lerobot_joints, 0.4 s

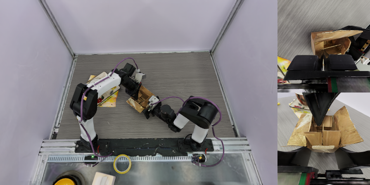R joints 51 101 14 74 6 -5, 246 -26 44, 68 70 -22, 73 -68 11, 81. L joints -32 108 81 -45 26 2, 287 37 83, 0 -52 -85, -63 -67 40, 0. Camera -178 -1 944, 50 3 -86, -1 -100 -3
{"right_j1.pos": 51.2, "right_j2.pos": 100.9, "right_j3.pos": 13.8, "right_j4.pos": 73.9, "right_j5.pos": 5.9, "right_j6.pos": -5.3, "right_grip.pos": 93, "left_j1.pos": -31.9, "left_j2.pos": 108.3, "left_j3.pos": 81.3, "left_j4.pos": -45.0, "left_j5.pos": 26.1, "left_j6.pos": 2.2, "left_grip.pos": 0}

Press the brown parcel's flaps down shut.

{"right_j1.pos": 51.2, "right_j2.pos": 100.9, "right_j3.pos": 13.8, "right_j4.pos": 73.8, "right_j5.pos": 5.9, "right_j6.pos": -5.2, "right_grip.pos": 46, "left_j1.pos": -31.9, "left_j2.pos": 107.9, "left_j3.pos": 79.8, "left_j4.pos": -45.8, "left_j5.pos": 23.8, "left_j6.pos": 1.1, "left_grip.pos": 0}
